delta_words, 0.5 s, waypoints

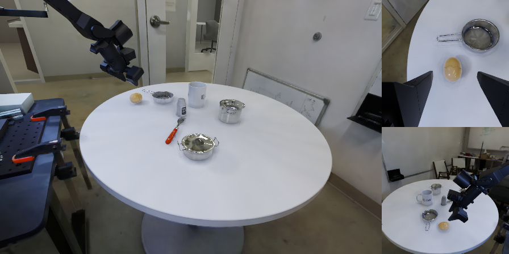R -239 276 808, 25 82 51, 85 7 -52, 65. Camera 382, 3 51 86, 100 -6 0

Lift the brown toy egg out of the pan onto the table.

done
